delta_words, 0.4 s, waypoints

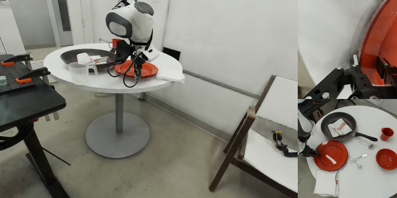R -29 320 721, -4 93 37, -10 -38 92, 32. Camera 340, 6 53 85, 99 -11 0

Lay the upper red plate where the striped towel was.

R right 1 up 22 near 13 tipaway 1 close 32
